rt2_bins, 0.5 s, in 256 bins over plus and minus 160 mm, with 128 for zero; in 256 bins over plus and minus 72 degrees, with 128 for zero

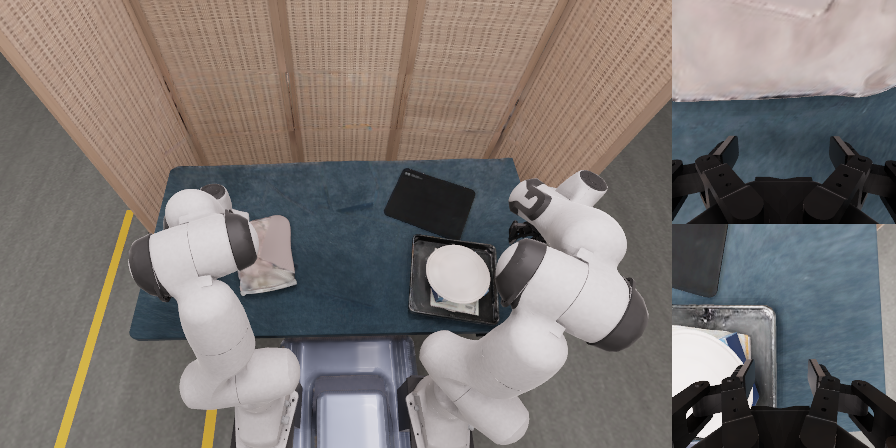R 447 -525 173, 2 12 -99, -13 -98 -12, 49. L 463 438 59, -2 14 -99, -100 -8 1, 84. Camera -126 28 1239, 50 2 -86, 3 -100 -1

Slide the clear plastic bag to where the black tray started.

0 128 128 128 128 128 128 106 129 105 110 128 128 129 3
